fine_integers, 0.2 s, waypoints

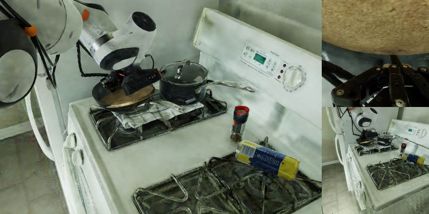R 627 410 62, -4 55 -84, -100 -7 0, 0. Camera 216 -362 594, 51 63 -58, 78 -63 0
62712,41035,6204,-19604,18364,5834,0

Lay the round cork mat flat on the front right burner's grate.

62838,38779,5747,-19818,18548,5573,41
